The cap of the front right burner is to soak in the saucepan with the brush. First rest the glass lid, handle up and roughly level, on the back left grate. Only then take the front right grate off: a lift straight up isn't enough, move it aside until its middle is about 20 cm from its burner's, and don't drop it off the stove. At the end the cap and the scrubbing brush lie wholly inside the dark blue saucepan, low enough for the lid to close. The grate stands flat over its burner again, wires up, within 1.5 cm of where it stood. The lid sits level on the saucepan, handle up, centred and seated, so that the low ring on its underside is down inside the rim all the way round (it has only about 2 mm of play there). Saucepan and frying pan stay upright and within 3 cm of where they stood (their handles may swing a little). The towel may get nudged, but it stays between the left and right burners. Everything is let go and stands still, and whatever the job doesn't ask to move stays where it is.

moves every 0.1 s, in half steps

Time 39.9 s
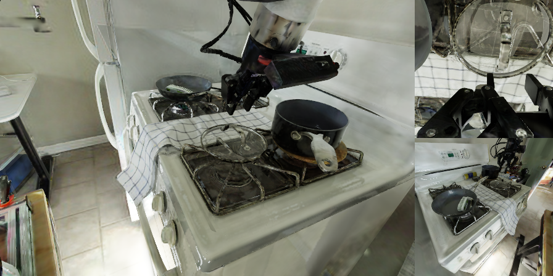C532 R516555365482592534412500453044e420459304

hold
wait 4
R500518500
R501534502500498500500
R501534502
R503542503
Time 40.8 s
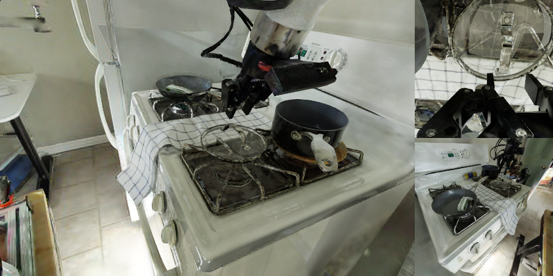C532 R516558365481592533413499452044e421460305

R504540501
R506538501
R506534501
R506530501
R503528503
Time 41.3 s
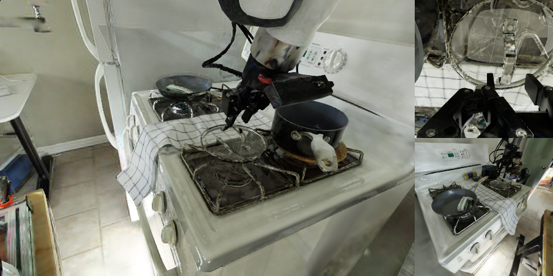C532 R516563365479592533413498451044e423461307

R503528503
R501528502
R502526500
R502520500
R501514502
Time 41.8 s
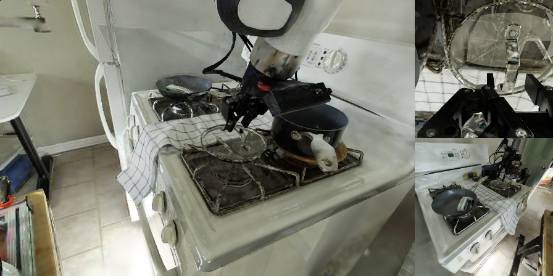C532 R517566365479592533413498451044e424461308

R501510502
R500508502
R498506501
R496502501
R496498501
